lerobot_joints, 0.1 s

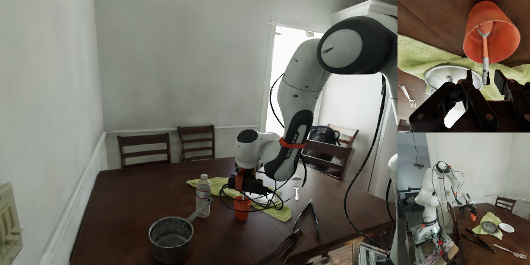R joints 21 19 -40 -139 -57 167 110, 501 -204 116, 17 -47 -87, 94 33 0, 36. Camera 167 573 556, 61 -77 -21, -78 -63 3
{"j1.pos": 20.9, "j2.pos": 19.4, "j3.pos": -40.3, "j4.pos": -138.7, "j5.pos": -57.0, "j6.pos": 166.6, "j7.pos": 110.0, "grip.pos": 42}

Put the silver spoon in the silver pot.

{"j1.pos": 19.8, "j2.pos": 21.8, "j3.pos": -39.3, "j4.pos": -137.0, "j5.pos": -55.1, "j6.pos": 167.3, "j7.pos": 109.3, "grip.pos": 0}
